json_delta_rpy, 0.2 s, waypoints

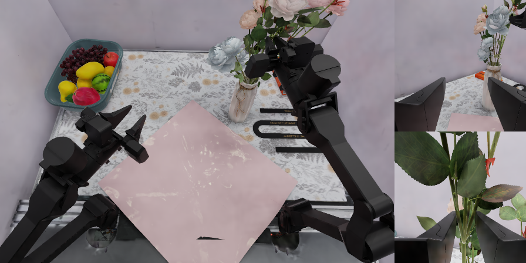R 389 -173 424, 95 29 5, 30 -95 -6, 16. L 206 167 344, 83 -56 0, -56 -83 0, 44. Camera -94 11 845, 46 0 -89, 3 -100 1

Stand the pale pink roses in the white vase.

{"right": {"position": {"x": -4.9, "y": -1.0, "z": -35.2}, "rotation": {"roll": 0.6, "pitch": -3.0, "yaw": 0.0}, "grip": 0.00}, "left": {"position": {"x": 0.0, "y": 0.0, "z": 0.1}, "rotation": {"roll": 0.0, "pitch": -0.1, "yaw": 0.0}}}
